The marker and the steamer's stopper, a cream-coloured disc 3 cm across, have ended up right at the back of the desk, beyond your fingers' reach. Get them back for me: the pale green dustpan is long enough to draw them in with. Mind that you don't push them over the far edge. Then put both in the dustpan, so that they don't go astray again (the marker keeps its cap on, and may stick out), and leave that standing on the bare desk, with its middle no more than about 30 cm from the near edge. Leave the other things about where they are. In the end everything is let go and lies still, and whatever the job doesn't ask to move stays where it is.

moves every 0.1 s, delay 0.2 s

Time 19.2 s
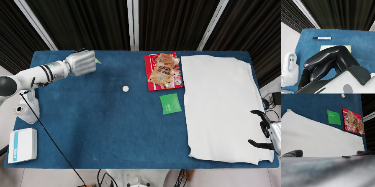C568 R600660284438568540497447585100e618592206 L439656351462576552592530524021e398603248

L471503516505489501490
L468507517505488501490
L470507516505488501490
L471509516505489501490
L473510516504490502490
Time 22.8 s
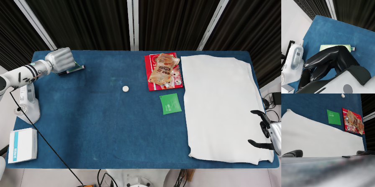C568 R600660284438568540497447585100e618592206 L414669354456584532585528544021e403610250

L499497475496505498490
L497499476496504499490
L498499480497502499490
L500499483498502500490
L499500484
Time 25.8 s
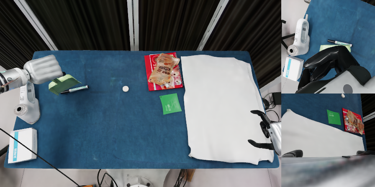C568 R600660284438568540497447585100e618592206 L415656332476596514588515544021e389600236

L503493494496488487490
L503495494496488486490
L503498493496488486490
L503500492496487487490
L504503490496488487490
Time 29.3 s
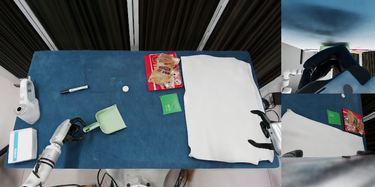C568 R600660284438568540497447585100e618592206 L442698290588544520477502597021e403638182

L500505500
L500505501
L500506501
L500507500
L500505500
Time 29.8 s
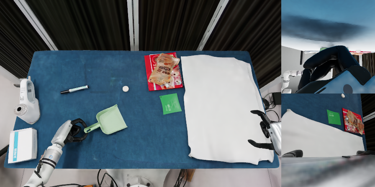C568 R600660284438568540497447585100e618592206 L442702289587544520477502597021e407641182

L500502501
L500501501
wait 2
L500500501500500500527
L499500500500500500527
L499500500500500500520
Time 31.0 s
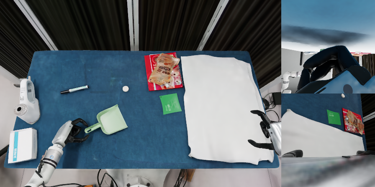C568 R600660284438568540497447585100e618592206 L441704289587544520477502597037e409643182

L498473507499500504506
L493468517498501512505
L489472526496501517500
L487479532496501521500
L487486532496501521500
L488492532496501519500
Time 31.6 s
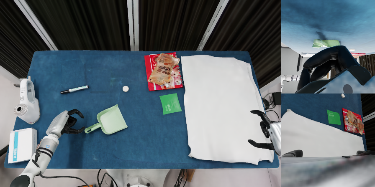C568 R600660284438568540497447585100e618592206 L438692298579559518475503597040e389626200

L487494533496501519500
L486498533496500520500e513475559
L486500534496500520500e519478555
L486503533496500520500
L487503534496500519500
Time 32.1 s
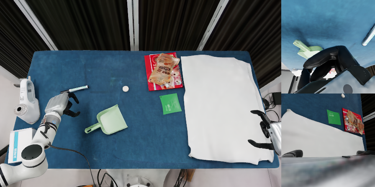C568 R600660284438568540497447585100e618592206 L432690313554583512476502597040e389612231

L488506533496500519500
L488508534496500519500
L489511530496499517500
L492511525497499514500
L493510519498500511500
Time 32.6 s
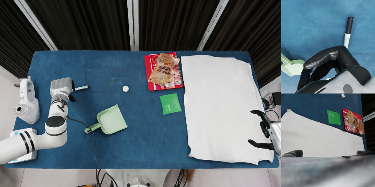C568 R600660284438568540497447585100e618592206 L425693330522597505476501597040e403608251

L496507511499500506500
L498508508499500504500
L498509507499500505500
L499509506499500504500
L499508504499500503500
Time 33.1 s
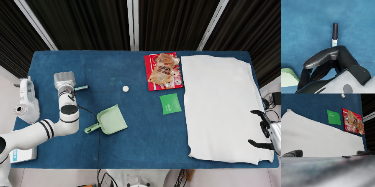C568 R600660284438568540497447585100e618592206 L422697338507600502475500597040e414612257

L498507504499500503500
L499507504499500503500
L499507504499500503500
L500507504
L500504502
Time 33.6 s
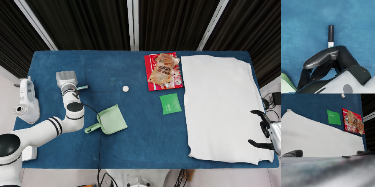C568 R600660284438568540497447585100e618592206 L421700340502600501475499597040e419614259

L500502500
hold
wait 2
L499504500499501501500
L499506500
L499506500
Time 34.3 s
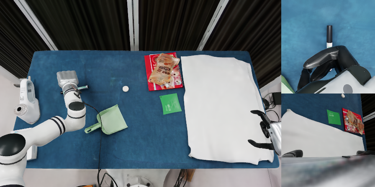C568 R600660284438568540497447585100e618592206 L421701341500600501475500597040e421616259

L499506500
L499507500500501500500
L499507500
L498507500
L498507500
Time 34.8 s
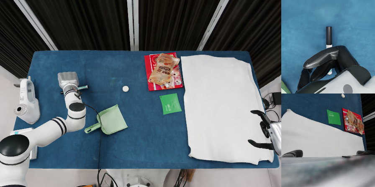C568 R600660284438568540497447585100e618592206 L420704341500600500477500597040e423618259

L499507499
L499507499
L499506500500501500500
L499505500
L499505500
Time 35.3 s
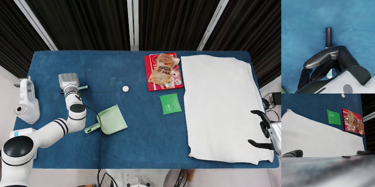C568 R600660284438568540497447585100e618592206 L420707341500600500477500597040e424620258

L499505500
L500504500
L500500500
L500500500
hold
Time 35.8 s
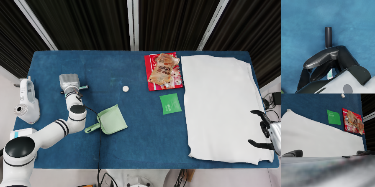C568 R600660284438568540497447585100e618592206 L420709341499600500478500598040e424621258

L502499500
L501499501500501500460
L501499501500500500460
L500499500500500500482
L500499500501500500490
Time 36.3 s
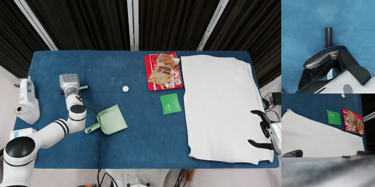C568 R600660284438568540497447585100e618592206 L420709341499600499478501598017e424621258

L500499500500500500490
L499500500500500500490
hold
hold
hold
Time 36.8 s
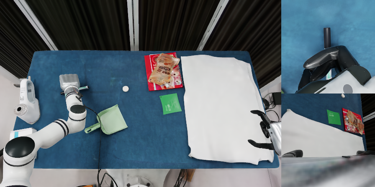C568 R600660284438568540497447585100e618592206 L420709341500600499478501598014e424621258

hold
L504486497
L509472494500499500490
L523465485500497500490
L537467476500496500490
L542478474500497500490
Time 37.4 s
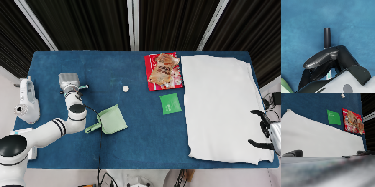C568 R600660284438568540497447585100e618592206 L421704340500600499477500597014e422617259

L535487478500497500490
L532492478500497500490
L524495485
L524497484500498500490
L526498481500497500490
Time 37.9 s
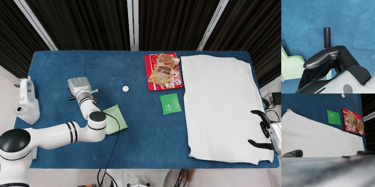C568 R600660284438568540497447585100e618592206 L439693328499600500471500596014e427613262

L535499477499498500490
L524499483
L524501484500498500490
L526502481500496500490
L534503477499497500490
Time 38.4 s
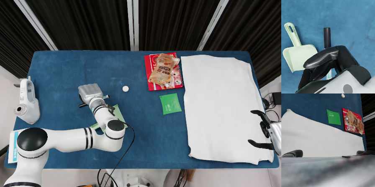C568 R600660284438568540497447585100e618592206 L450692319499600500467500594014e436615263

L523502484
L522504484500498500490
L525505481500496500490
L532508477499497500490
L522506483
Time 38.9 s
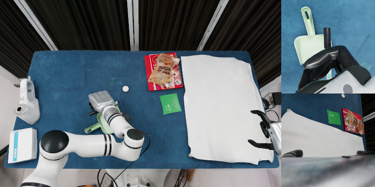C568 R600660284438568540497447585100e618592206 L463693311499600500461500592014e448619262

L518511486500498500490
L517515487e527503492
L518517486499499500490e527501491
L511510492
L505510497
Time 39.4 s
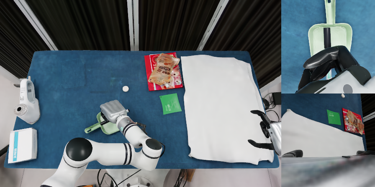C568 R600660284438568540497447585100e618592206 L473697304501600500458500591014e460622259

L501513499
L501513499
L500510499e509499496
L500507499e509497498
L500505501
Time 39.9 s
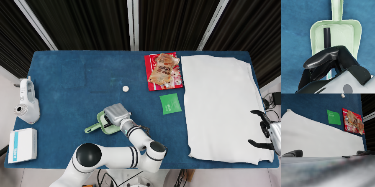C568 R600660284438568540497447585100e618592206 L476704301500600499457501590014e465624255

L500506502
L500508499
L500506499
L500503500500500501519e507498498
L500501500500500501519e507497499
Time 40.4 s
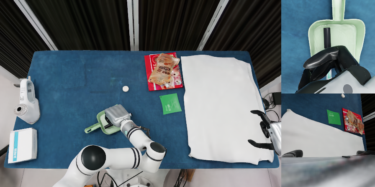C568 R600660284438568540497447585100e618592206 L476707302500600499458501591014e468624255

L501500501501500500515
L500499501501500500505
hold
hold
hold
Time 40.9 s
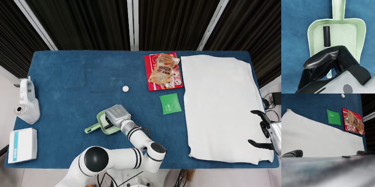C568 R600660284438568540497447585100e618592206 L476707302500600500457500590023e469623255

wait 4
L501487502500502500500
L501474505500504500500
L500468515500510500528
L501470521500516500528
L502477525501518499517
L502484524500519499505
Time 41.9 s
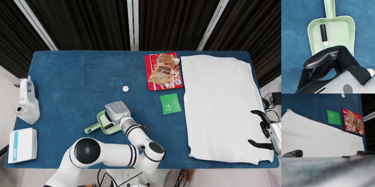C568 R600660284438568540497447585100e618592206 L477698305499600499467500595040e464616260

L502490523500519500500
L502493524500519500500
L502497523500519500500
L501498524500518500500
L501500523500518500500
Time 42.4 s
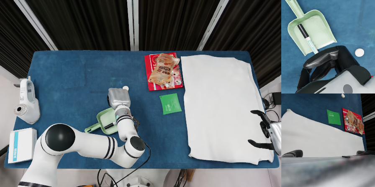C568 R600660284438568540497447585100e618592206 L478692317499600500501500600048e450607266

L501500524500519500500
L500503523500519500500
L500504523500518500500
L499506524500518500500
L500506524500519500500
